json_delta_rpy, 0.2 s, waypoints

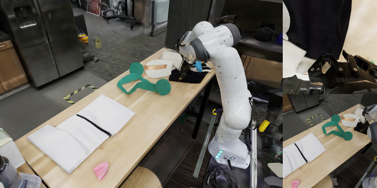R 394 -439 23, 31 9 -94, -28 96 0, 49. Camera 132 776 838, 34 -70 -63, -90 -44 1

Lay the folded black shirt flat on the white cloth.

{"arm": {"position": {"x": -1.7, "y": 3.6, "z": -2.7}, "rotation": {"roll": 0.4, "pitch": 0.2, "yaw": 0.0}, "grip": 0.09}}
